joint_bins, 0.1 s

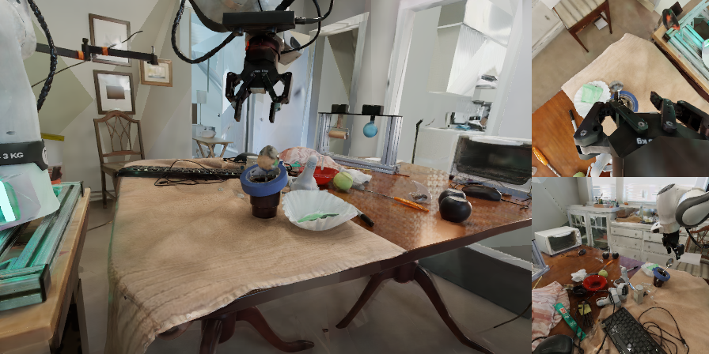R joints -1 -2 -7 -131 -24 115 -44, 438 -140 223, -24 -32 -92, -76 65 -3, 70. Camera 197 -658 236, 46 86 -23, 89 -46 6

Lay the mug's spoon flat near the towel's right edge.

128 130 128 129 127 129 127 203
